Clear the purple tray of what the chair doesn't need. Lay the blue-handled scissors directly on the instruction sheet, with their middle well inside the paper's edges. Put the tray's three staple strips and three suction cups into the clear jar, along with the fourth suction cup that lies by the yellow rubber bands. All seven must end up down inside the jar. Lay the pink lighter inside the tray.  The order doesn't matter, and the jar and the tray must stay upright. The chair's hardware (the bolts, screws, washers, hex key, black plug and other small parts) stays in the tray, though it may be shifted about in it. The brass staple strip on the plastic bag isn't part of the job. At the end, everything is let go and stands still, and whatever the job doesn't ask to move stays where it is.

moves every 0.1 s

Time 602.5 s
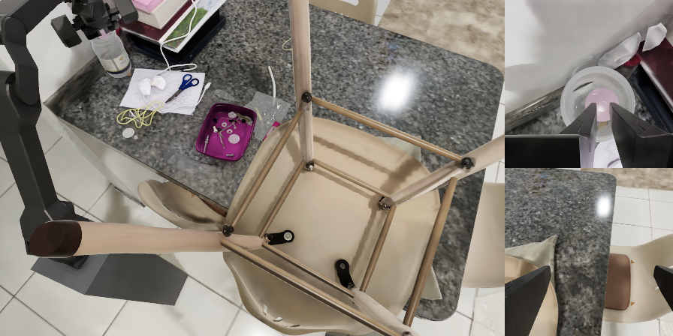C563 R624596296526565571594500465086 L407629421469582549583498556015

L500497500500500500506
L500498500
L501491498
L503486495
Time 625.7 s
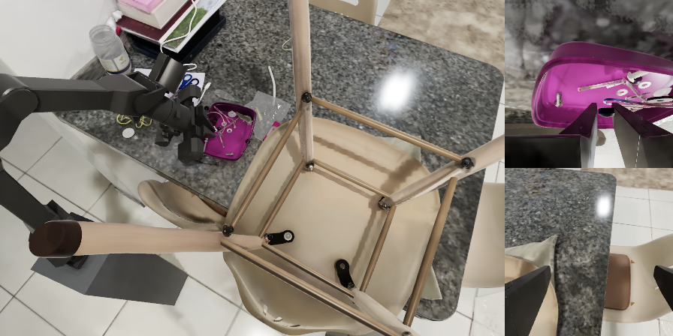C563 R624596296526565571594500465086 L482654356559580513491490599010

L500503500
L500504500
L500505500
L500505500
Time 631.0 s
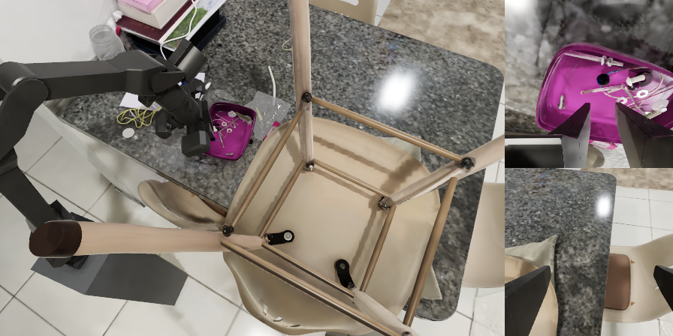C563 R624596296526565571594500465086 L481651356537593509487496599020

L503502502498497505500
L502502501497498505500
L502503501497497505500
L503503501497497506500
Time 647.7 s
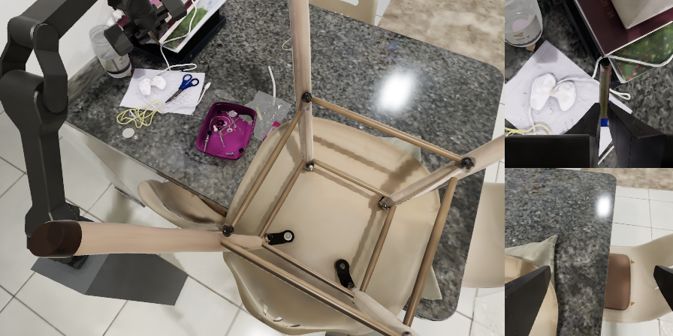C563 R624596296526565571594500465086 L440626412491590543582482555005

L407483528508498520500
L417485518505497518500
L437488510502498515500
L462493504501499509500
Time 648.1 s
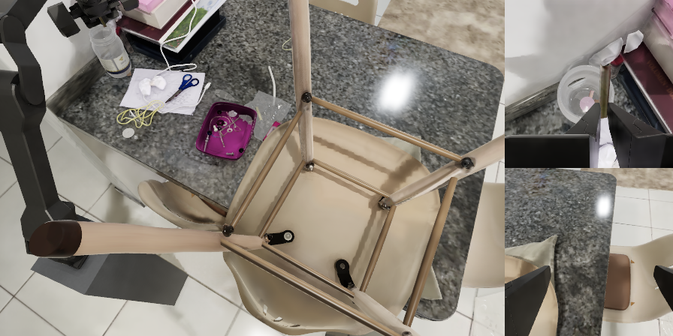C563 R624596296526565571594500465086 L410620419470582548583497556005

L485496502501500504500
L498500500
hold
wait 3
L500509502
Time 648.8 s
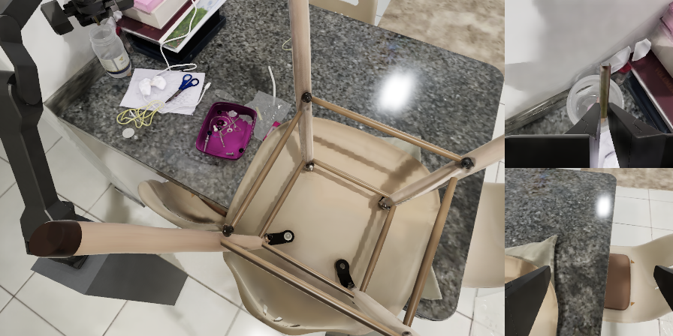C563 R624596296526565571594500465086 L408620420469581549583498556005

L498527504
L498533503
L498520501
L500505500
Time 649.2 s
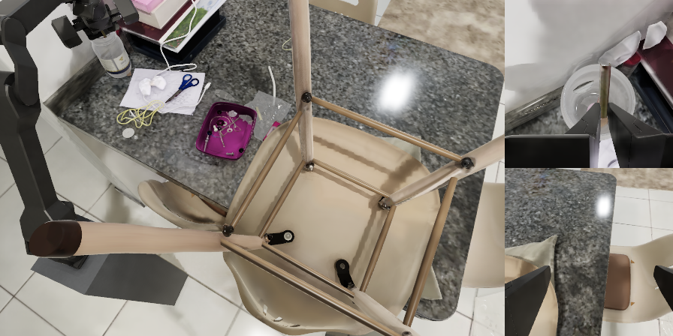C563 R624596296526565571594500465086 L407629421469581549583498556005

hold
hold
hold
hold
L500500500499500499512
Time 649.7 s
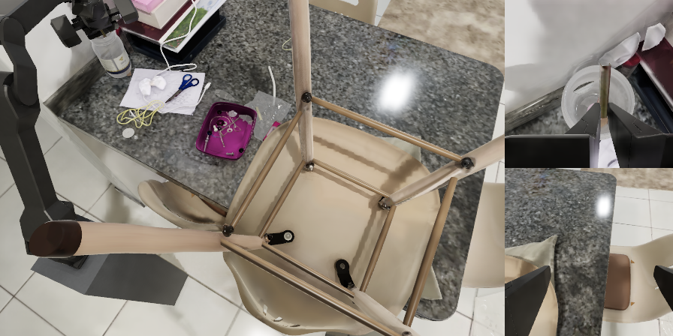C563 R624596296526565571594500465086 L407629420469581549583498556006

L500499500499499499512
L500497500500499500508
L500498500
L501492497
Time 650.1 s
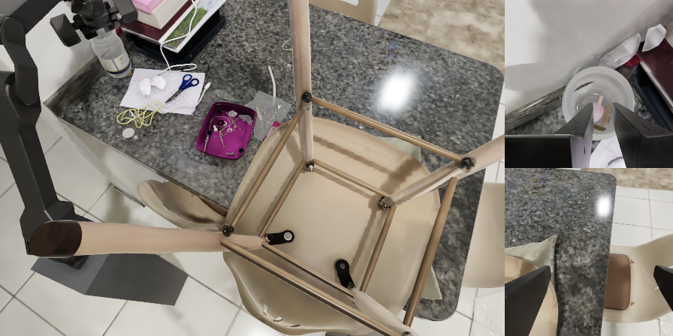C563 R624596296526565571594500465086 L407628420469582548583499556015

L503485495
L507480489
L510479484
L507488489
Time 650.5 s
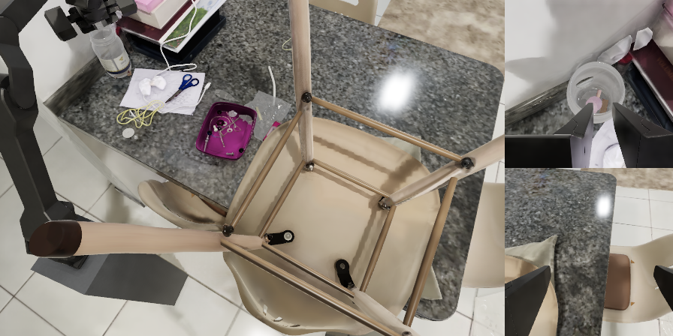C563 R624596296526565571594500465086 L410621416469581549583498556015

L502496496
hold
hold
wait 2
L511503500499503499500
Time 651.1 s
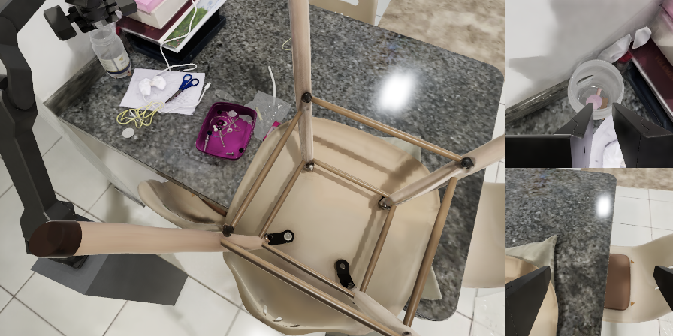C563 R624596296526565571594500465086 L410620416469582549583498556015

L540513498497510498500
L577528492494519498500
L609541480491527497500
L624547464490531497500
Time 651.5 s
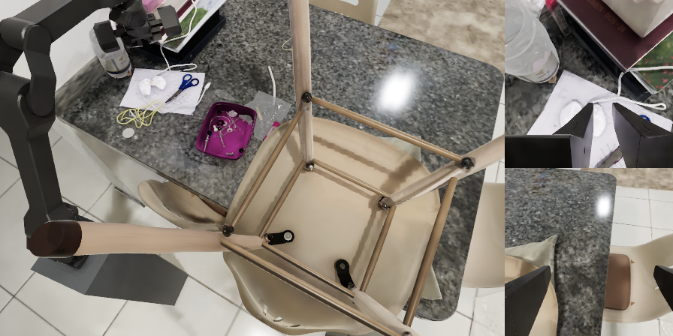C563 R624596296526565571594500465086 L443632410485587548595499531015

L627549447489534498500
L617548434489533499500
L597542430490529500500
L569533439492523501500
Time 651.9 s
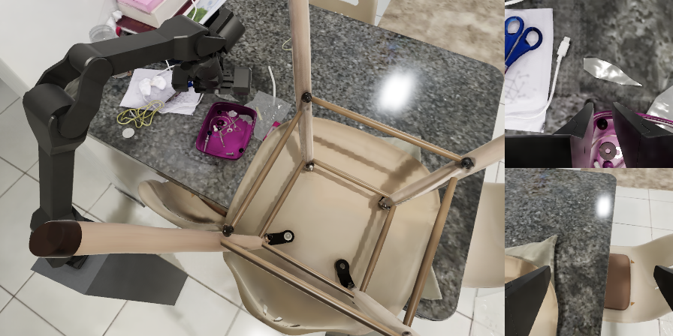C563 R624596296526565571594500465086 L486650383504593537599500489015

L541521459495515500500
L515508483498506500500
L502502497
hold
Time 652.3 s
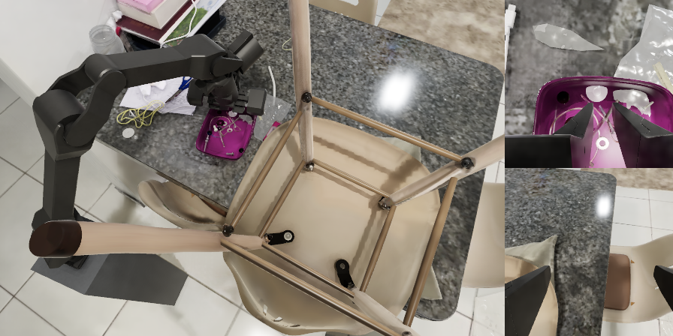C563 R624596296526565571594500465086 L492653376508594534598499480015

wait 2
L500501500
L500503501
L500504501
L499505502
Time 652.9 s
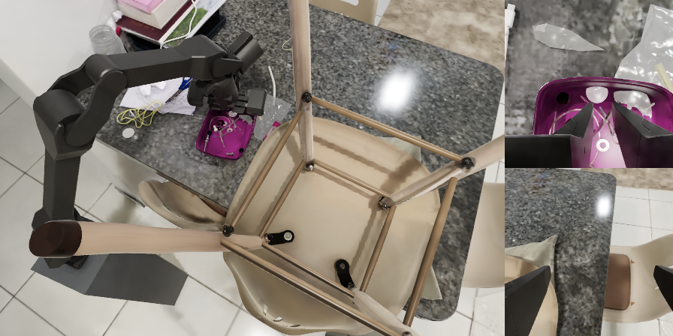C563 R624596296526565571594500465086 L492654376508594534598499480015

L500505502
L500505502
L499505502
L500504502
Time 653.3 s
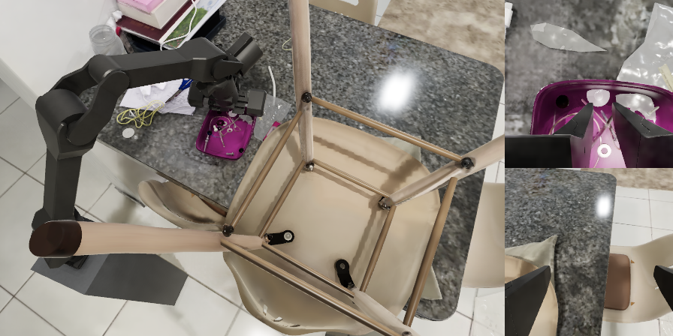C563 R624596296526565571594500465086 L492656377508594534598499480015

L500505502
L500504501
L499505501
L500505501
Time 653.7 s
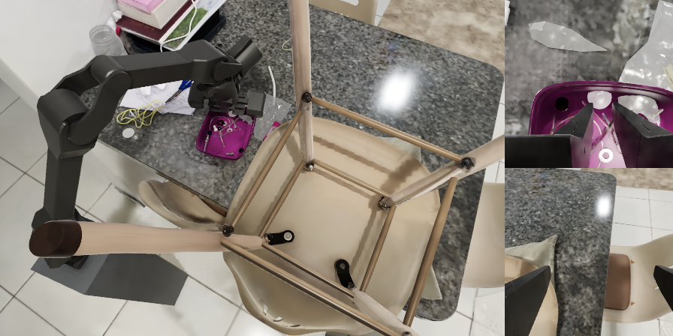C563 R624596296526565571594500465086 L492657378508594534598499480015

L500505502
L500505502
L500504502
L499504502
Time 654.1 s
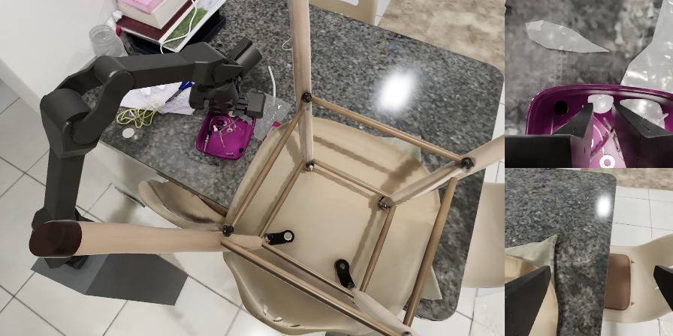C563 R624596296526565571594500465086 L492659378507594534598499480015

L500505501
L500505501
L500505502
L500504502
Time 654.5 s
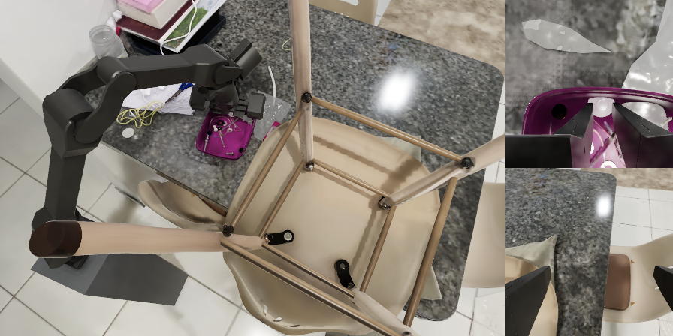C563 R624596296526565571594500465086 L492661379507594534598499480015

L500503501
hold
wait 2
L500500500500499500491
L500500500500499500491
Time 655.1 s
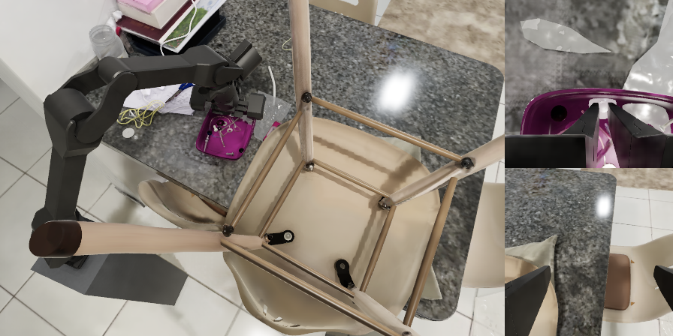C563 R624596296526565571594500465086 L492661379507594534598499480006

hold
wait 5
L499499500
L499497500
L496482501
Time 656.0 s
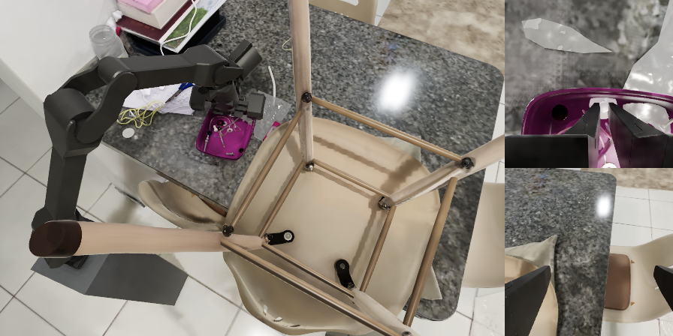C563 R624596296526565571594500465086 L492660379507594533598500481005

L493465503501499500500
L484459507506495499500
L478461510511492499500
L472465513512490499500
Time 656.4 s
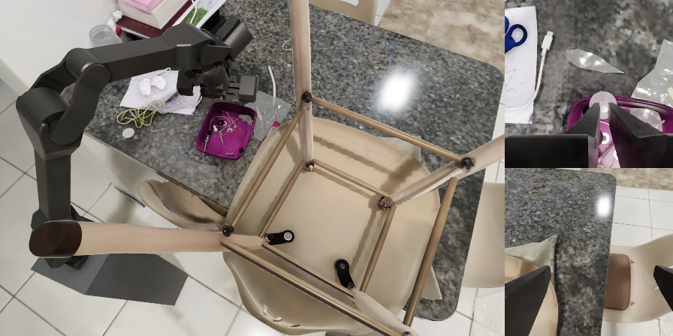C563 R624596296526565571594500465086 L485645382505590543599500488005

L471466514512490499500
L470466514511490498500
L471466513512490498500
L483480508507494499500
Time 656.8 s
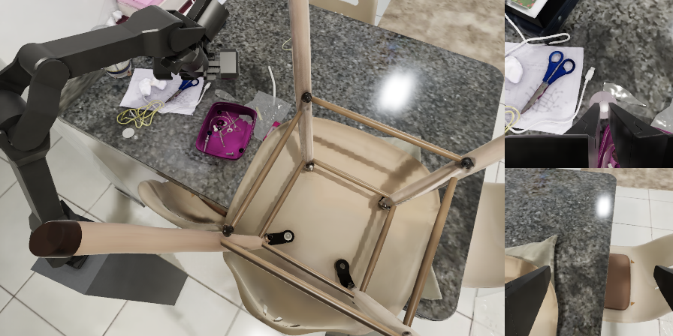C563 R624596296526565571594500465086 L474632388500582557600499501005

L494493502
hold
hold
hold
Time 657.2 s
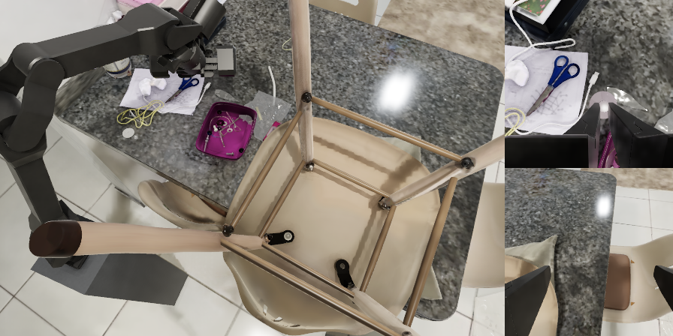C563 R624596296526565571594500465086 L474631388500582558600498502005

hold
L493499507500498500500
L473495523500492500500
L445490543500484500500
L419486554500478500500
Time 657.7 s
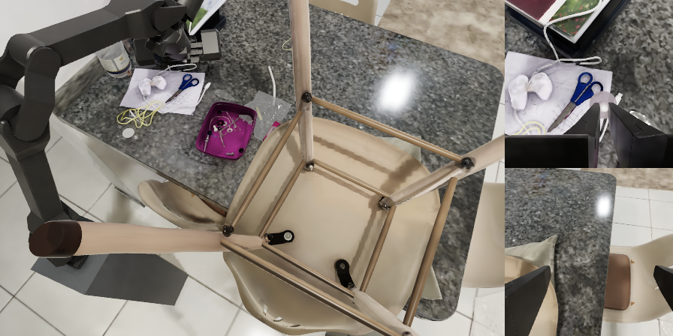C563 R624596296526565571594500465086 L459628400492582557599498517005

L399485554501474500500
L390486545500473500500
L395488532500476500500
L412490520500480500500
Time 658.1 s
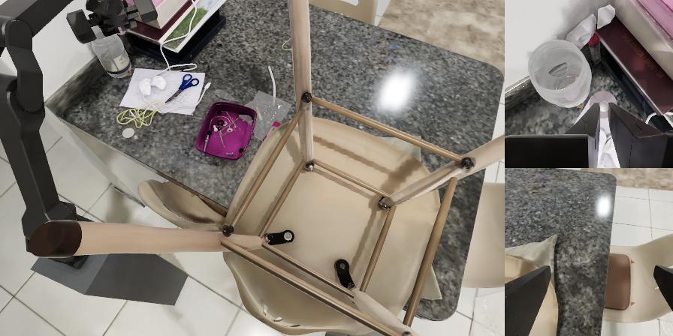C563 R624596296526565571594500465086 L418623417472582551587498550005

L444494509500488500500
L479498503500495500500
L497500501
L502501500
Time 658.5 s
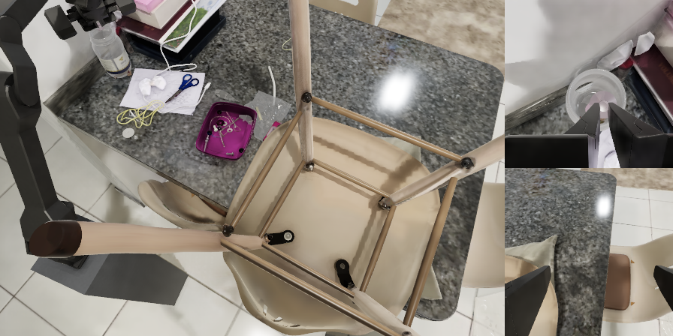C563 R624596296526565571594500465086 L408622419469582549583499556005

hold
hold
hold
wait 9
L499507502
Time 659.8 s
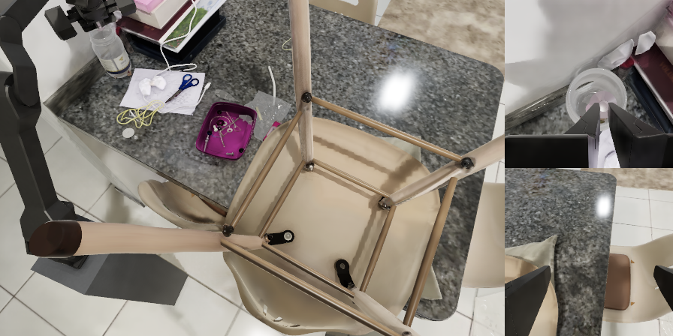C563 R624596296526565571594500465086 L408623419469582549583499556005

L496519507
L496523508
L497514505
L499504501
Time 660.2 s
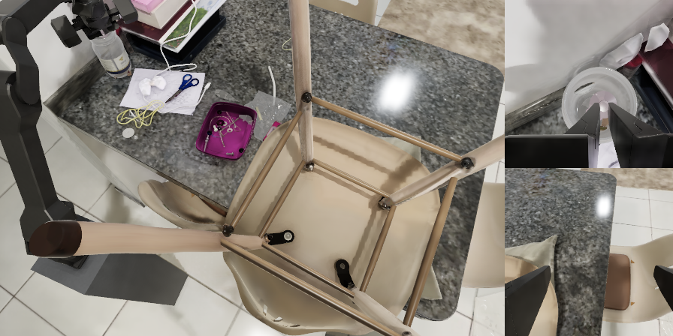C563 R624596296526565571594500465086 L407629421468582548583499556005

hold
hold
hold
hold
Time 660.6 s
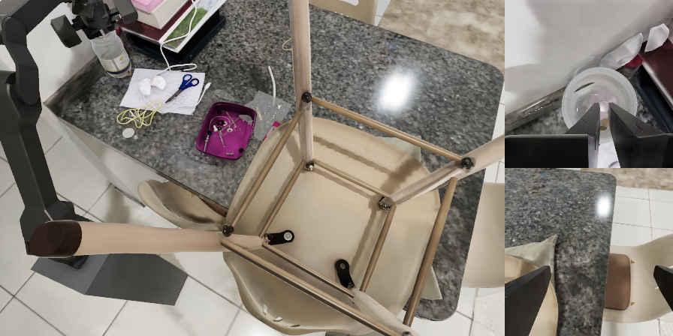C563 R624596296526565571594500465086 L407629421468582548583499556005

L500499500500501499516
L500498500500501499516
L501497500500501500509
L500497500
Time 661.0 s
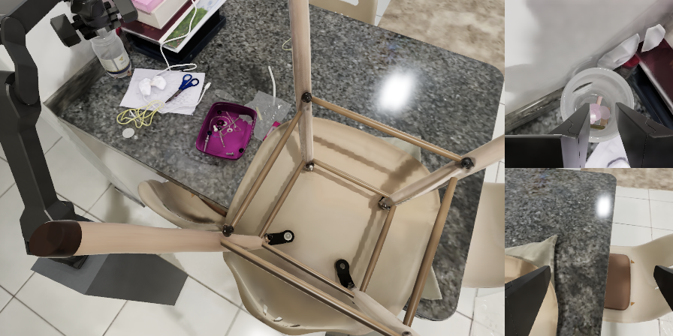C563 R624596296526565571594500465086 L407629421470582549583498555020

L501491498
L502485495
L508480488
L511478482
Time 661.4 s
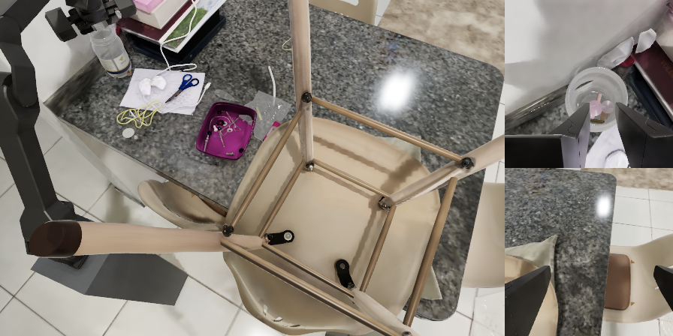C563 R624596296526565571594500465086 L409622418469582549584498555020

L508486487
L502496495
hold
hold
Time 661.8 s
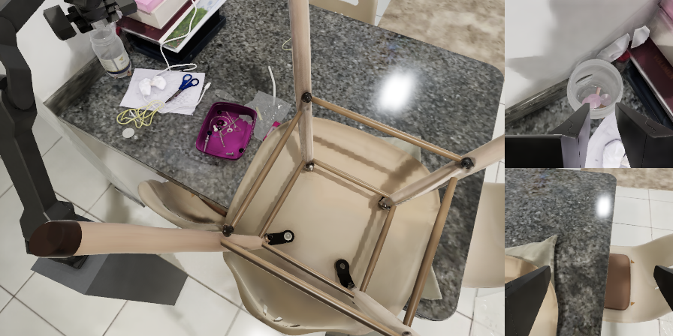C563 R624596296526565571594500465086 L410620416469582549583498555020

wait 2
L501501498499501500500
L503508493497503499500
L506518485493506499500
L508526477489509499500
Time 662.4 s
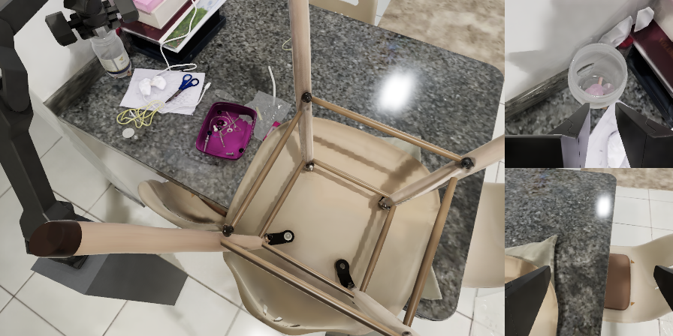C563 R624596296526565571594500465086 L412625411473585545586501551020

L510532469486511498500
L512537462484513497500
L513539455483515496500
L512539450483515495500
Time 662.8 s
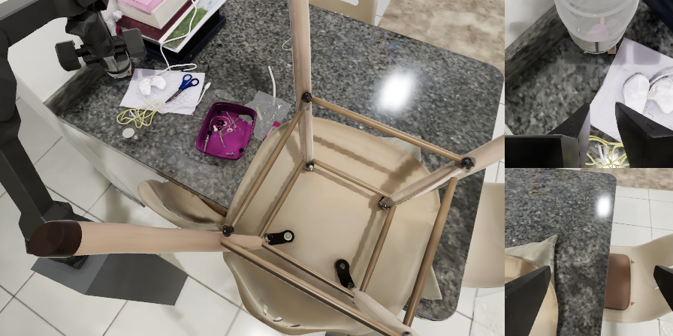C563 R624596296526565571594500465086 L416638395484594529594506533020

L512539446483515495500
L511537444483514495500
L510533445485513494500
L508528450487511494500
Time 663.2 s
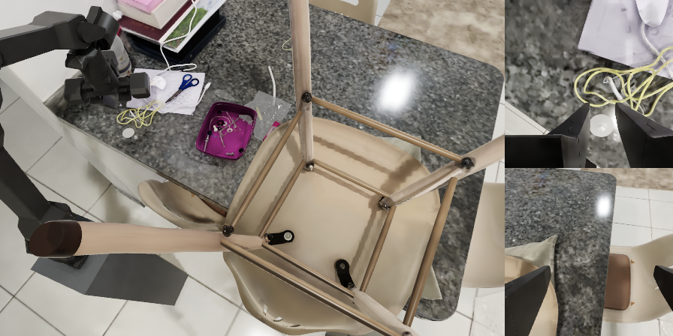C563 R624596296526565571594500465086 L420651373495599510599504514020

L507522457489509495500
L505516467492507496500
L503510480495504497500
L501504492
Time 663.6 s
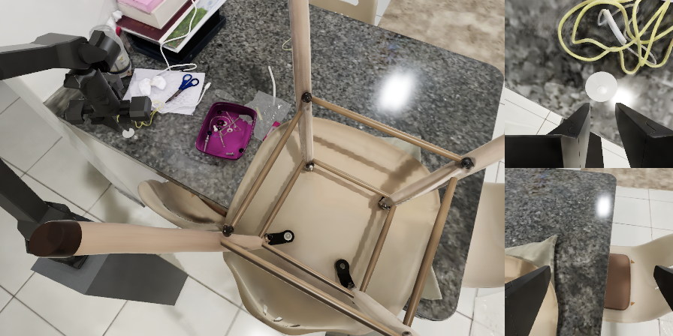C563 R624596296526565571594500465086 L421657362500600500600500506020

hold
hold
hold
hold
L500502501500500500519
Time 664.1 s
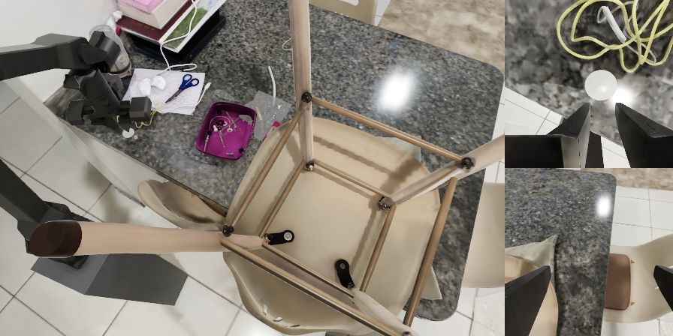C563 R624596296526565571594500465086 L421657361500600500600500506026

L500503503500501500519
L500504503500500500508
L500504502
L500504502
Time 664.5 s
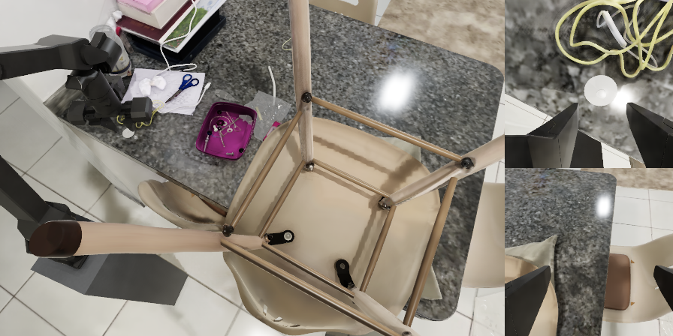C563 R624596296526565571594500465086 L422658362500600500600500506039

L500504502
L500504502
L500504502
L500504502
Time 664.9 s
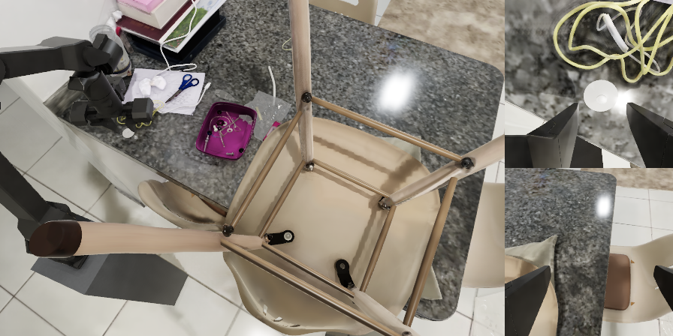C563 R624596296526565571594500465086 L422660363500600500600500506039

L500505502
L499505501
L499504501
L500504501
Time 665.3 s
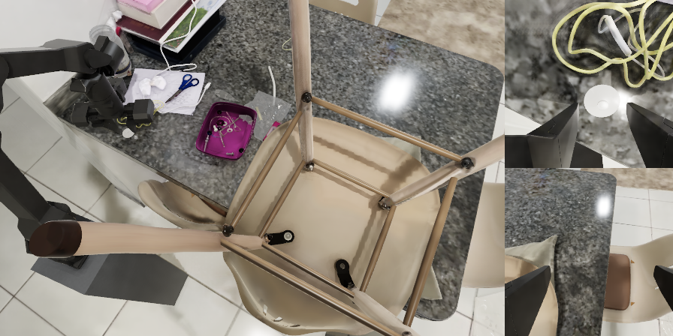C563 R624596296526565571594500465086 L421661364500600500600500506039

L500505501
L500505500
L500504499
L500503500
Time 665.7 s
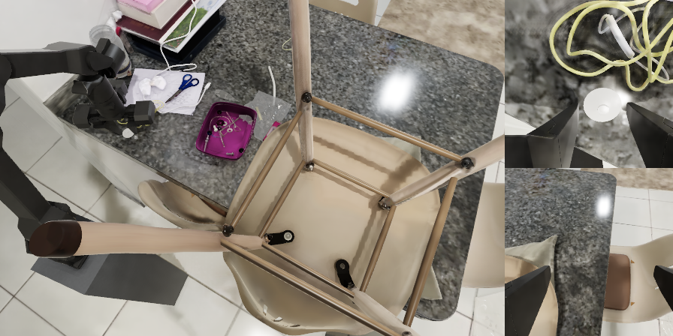C563 R624596296526565571594500465086 L421663364500600500600500506039

L500504500
L500504500
L500500500
L500500500
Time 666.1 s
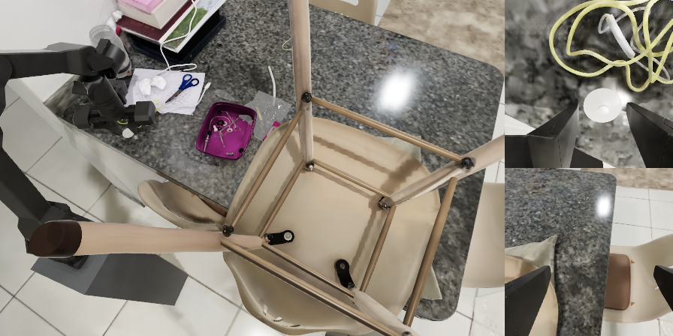C563 R624596296526565571594500465086 L421663364500600500600500506039

hold
hold
hold
L500501500500500500488
L500500500500500501488
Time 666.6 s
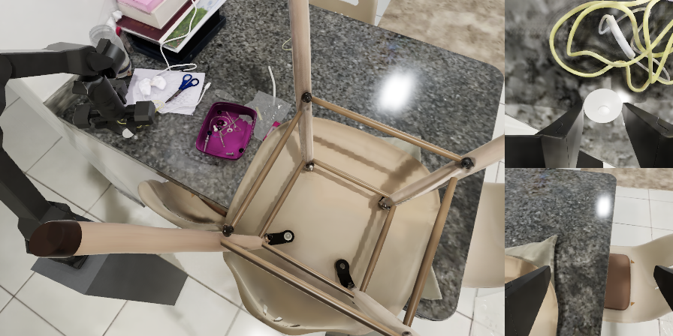C563 R624596296526565571594500465086 L421663364500600500600500506028

hold
L498497500
L499498499
hold
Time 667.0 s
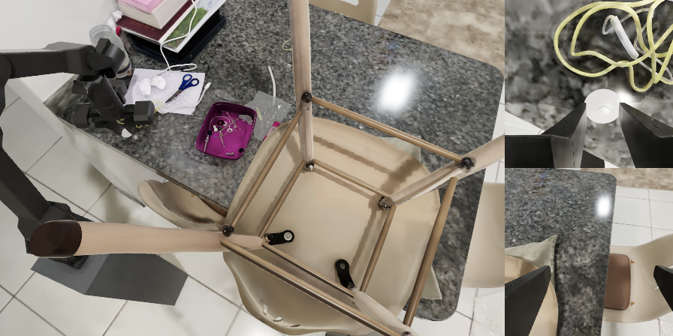C563 R624596296526565571594500465086 L421663364499600500600501506026

hold
hold
L499482502
L498464504501499500500
L497457511507495501500
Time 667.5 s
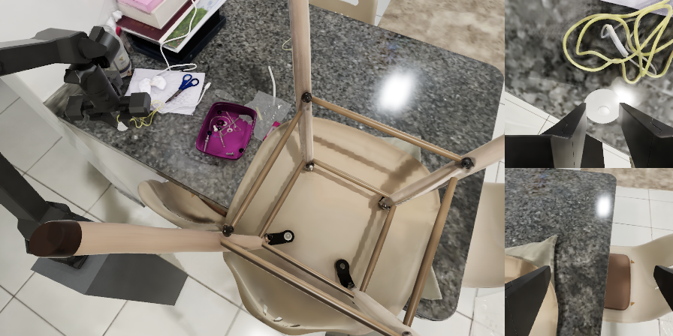C563 R624596296526565571594500465086 L421654365499600502600501507026

L495462515511492503500
L494464520513491503500
L494464521513491503500
L494464522513491503500
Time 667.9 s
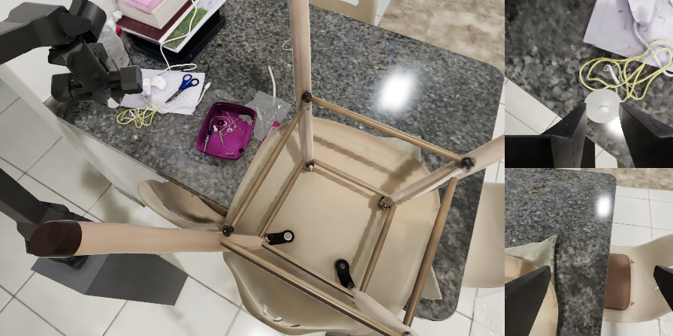C563 R624596296526565571594500465086 L419640373494598519598502519026

L493464522513491503500
L496478514508494502500
L499492505503498501500
hold
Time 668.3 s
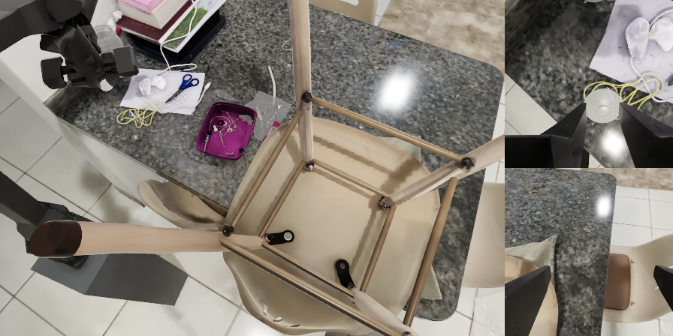C563 R624596296526565571594500465086 L418633378490596527597502526026

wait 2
L499498503501499500500
L497495513503497501500
L495490527505495502500
L492486540508492503500
